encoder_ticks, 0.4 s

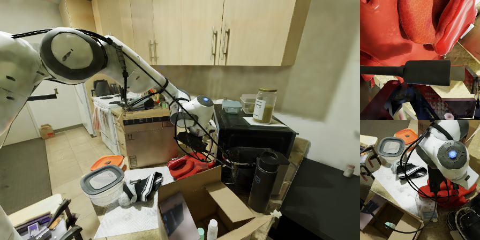R joints 9 40 -16 -95 50 135 -51, 723 -2 165, 22 36 -91, -27 92 30, 57. Camera 187 -458 611, 65 67 -36, 72 -70 0
2146,2503,1863,965,2616,3588,1462,57

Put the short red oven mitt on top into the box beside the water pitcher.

2135,2579,1883,1049,2654,3594,1526,57
